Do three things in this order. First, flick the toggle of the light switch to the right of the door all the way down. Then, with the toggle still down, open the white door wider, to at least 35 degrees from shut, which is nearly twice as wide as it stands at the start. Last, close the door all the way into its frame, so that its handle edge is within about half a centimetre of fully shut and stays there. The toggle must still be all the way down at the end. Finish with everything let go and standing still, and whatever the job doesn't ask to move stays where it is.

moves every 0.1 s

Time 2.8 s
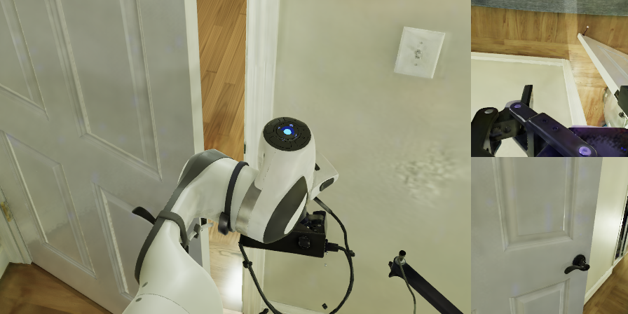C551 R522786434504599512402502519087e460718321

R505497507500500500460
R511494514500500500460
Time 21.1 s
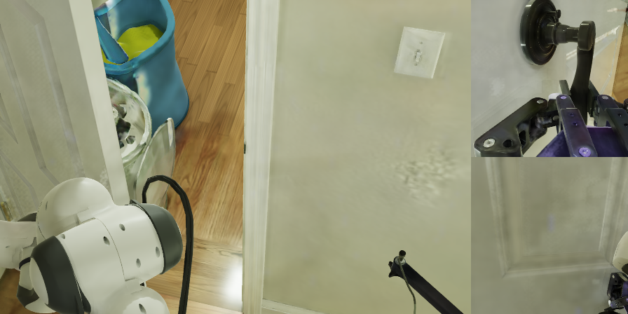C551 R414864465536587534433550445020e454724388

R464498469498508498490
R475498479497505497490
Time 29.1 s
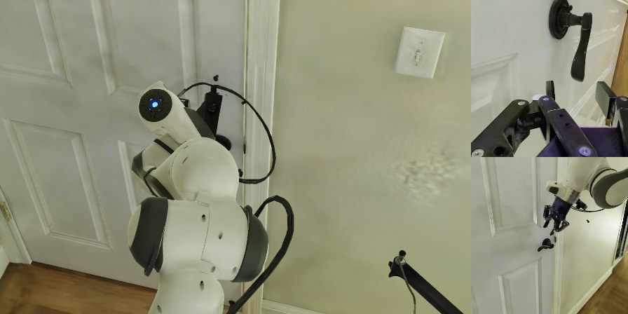C551 R469837543510585552482553417047e485740405

R505503481496505500500
R504502483497504500500
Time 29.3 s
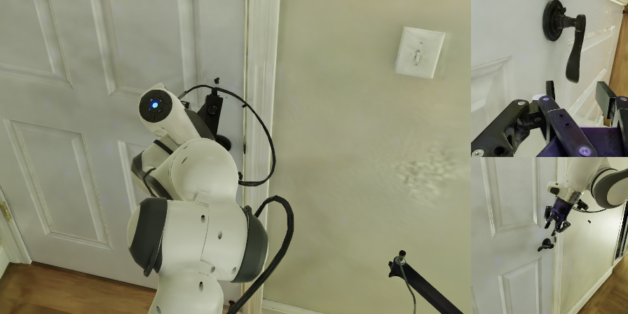C551 R470838541510586550481551416047e485739404

R504500487498503500500
R503500492
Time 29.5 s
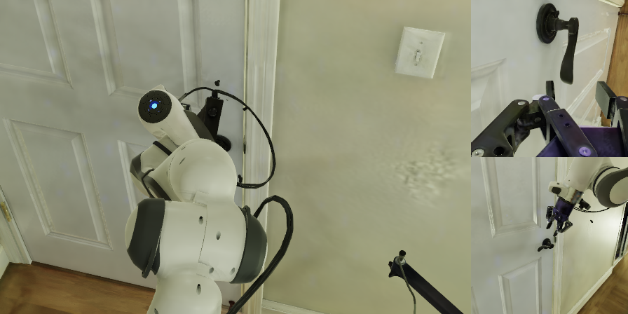C551 R470838539511586549481550416047e485737403

R502500496
hold
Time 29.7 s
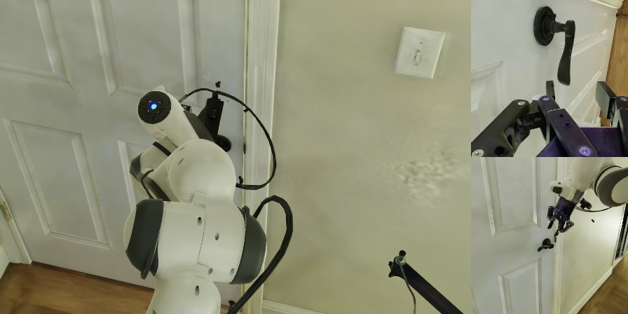C551 R471837537512587549480550416047e484737402

R500501502
R499501503
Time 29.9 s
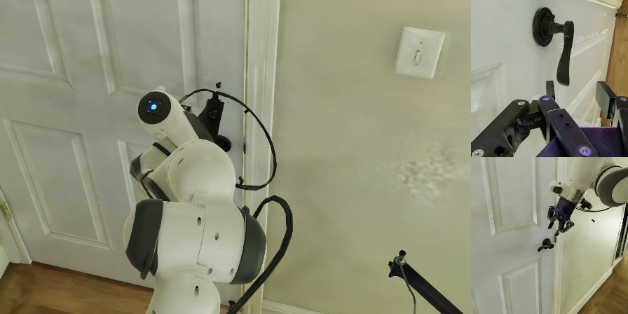C551 R471838537512587549479550416047e484737402

R499501504
R498500504
R498500504
R498500504
R498500504
R498500504
R498500504
R499500504
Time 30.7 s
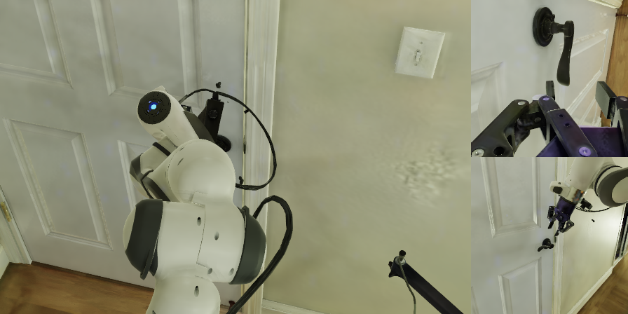C551 R471837537512587549479550416047e484737402

R499501503
R500501503
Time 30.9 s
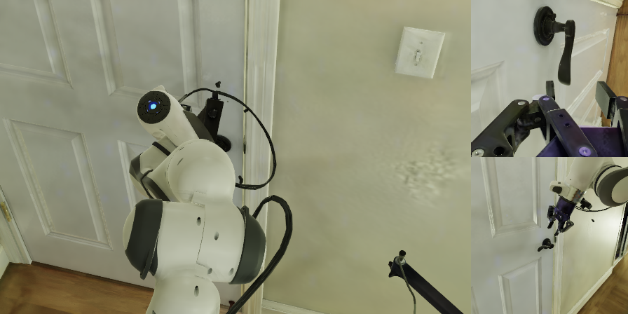C551 R470837538512586549479550416047e484737402

R500502502
R500502502
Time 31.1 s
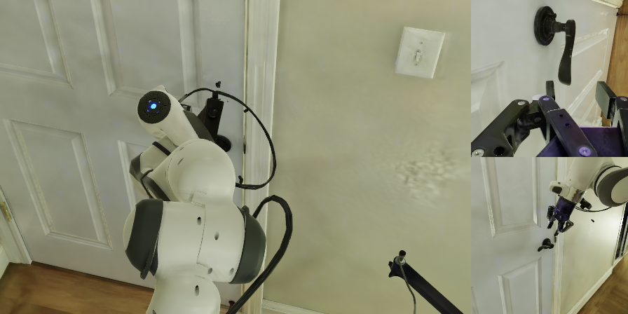C551 R470837538512586549479550416047e484737402

hold
hold
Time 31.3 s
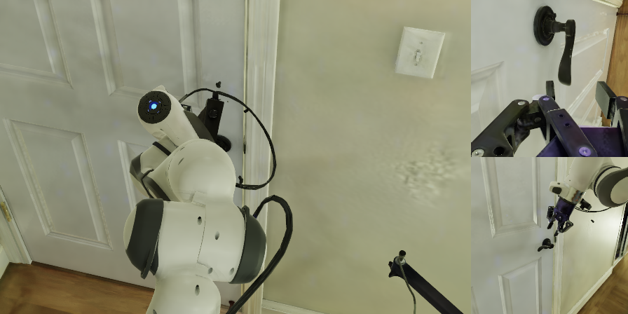C551 R470838538511587549479550416047e484737402

hold
hold
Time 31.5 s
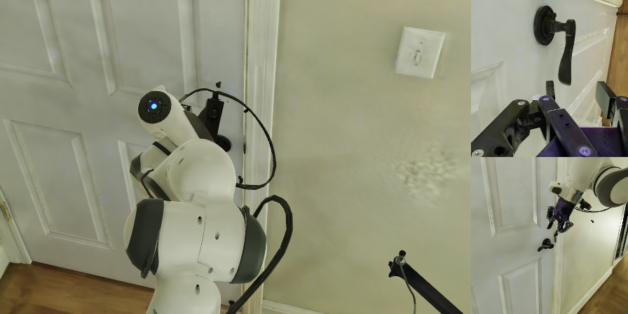C551 R470838538511587549479550416047e484737402

done
